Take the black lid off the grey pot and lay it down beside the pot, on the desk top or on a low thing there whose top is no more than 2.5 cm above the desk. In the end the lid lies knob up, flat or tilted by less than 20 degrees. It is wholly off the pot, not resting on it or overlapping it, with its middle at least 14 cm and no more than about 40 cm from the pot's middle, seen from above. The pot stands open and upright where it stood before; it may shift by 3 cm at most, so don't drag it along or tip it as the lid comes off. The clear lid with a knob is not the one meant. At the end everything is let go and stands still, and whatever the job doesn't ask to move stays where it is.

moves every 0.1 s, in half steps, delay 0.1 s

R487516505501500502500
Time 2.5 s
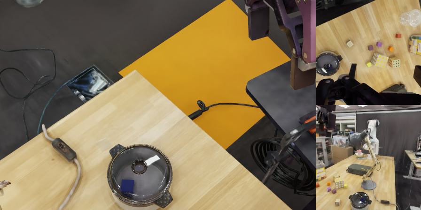C556 R531585319517596476525472407088e636512364

R477532512504500502500
R458562520507500503500
R447576525505500504500
R441584526506500506500
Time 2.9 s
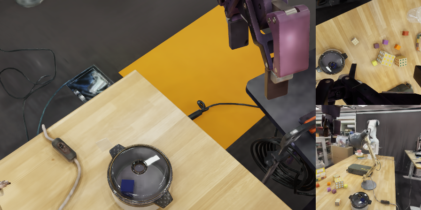C556 R525594322515597479525476406088e631511362

R444584527508498505500
R446586523508498505500
R445588526506500506500
R448590526507500508500
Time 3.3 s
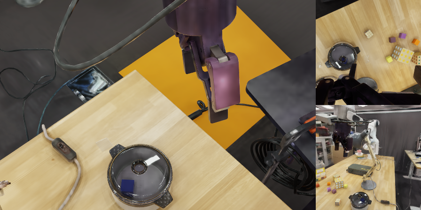C556 R511615328511598484526482405088e617511356

R451588523509500507500
R451590520509500507500
R452592521509498507500
R456594519508498505500
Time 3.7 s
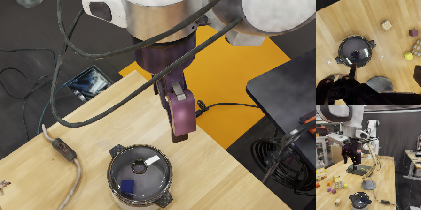C556 R503632332507599490526488404088e605513351

R459596517508500505500
R462596514506500506500
R466596513506500506500
R473594509506500506500
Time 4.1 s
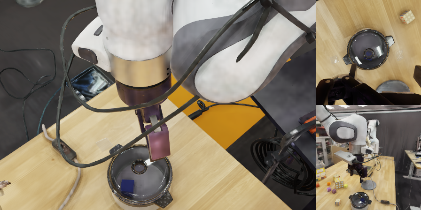C556 R495655337503600496527495404088e589520343

R476592507506500506500
R485576502
R489562502502500503500
R493538500
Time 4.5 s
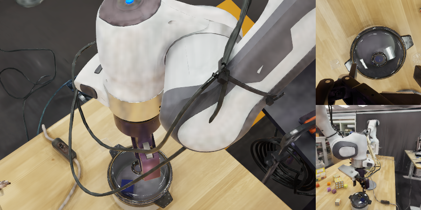C556 R492672338500600500527500404088e578526338

R496526498
R498510497
R497502499
hold
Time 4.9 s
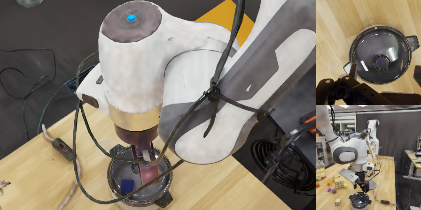C556 R491675338500600500527500404088e575529337

hold
R496512500500498500485
R493522500500498500485
R493528500501498502472
